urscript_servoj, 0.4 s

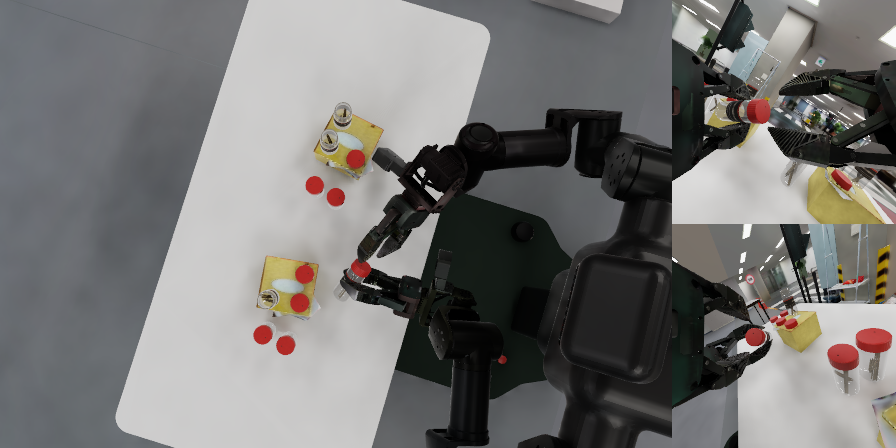R joints 0 -24 15 -117 -144 25 -62, 372 12 168, 27 80 -53, -56 -32 -76, 62. L joints -15 31 -75 -119 3 56 68, 409 65 126, 100 2 -7, -5 -55 -83, 38. Camera 441 39 1372, 2 -6 -100, -95 -31 0
servoj([0.0062, -0.4183, 0.2592, -2.0426, -2.5065, 0.4285, -1.0775]) # right
rq_move(88) # right
servoj([-0.2672, 0.5478, -1.3042, -2.0743, 0.0518, 0.9825, 1.1838]) # left
rq_move(153) # left

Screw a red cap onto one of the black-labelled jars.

servoj([-0.1978, -0.5752, 0.3098, -1.9791, -1.9369, 1.0235, -0.5589]) # right
rq_move(89) # right
servoj([-0.2657, 0.5508, -1.3037, -2.0689, 0.0526, 0.9732, 1.1834]) # left
rq_move(193) # left
